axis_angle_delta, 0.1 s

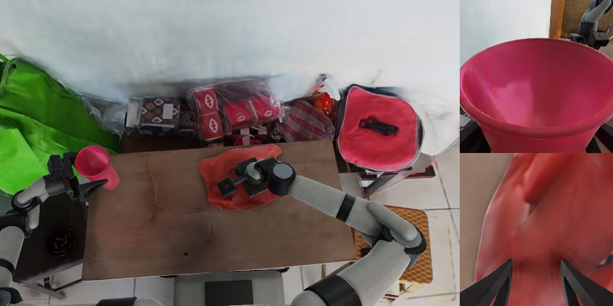R 393 -67 33, -5 16 -98, 90 43 2, 45. L 412 340 170, 39 -91 -17, -92 -39 0, 76. Camera 64 -9 1048, 40 -1 -92, -3 -100 -1

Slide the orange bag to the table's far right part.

right position: -0.4 -4.1 -0.6; rotation: -0.37 0.84 -0.40 1.4; gripper: 4.5
left position: 0.0 0.0 0.0; rotation: 0.41 0.83 0.37 0.1; gripper: 6.0
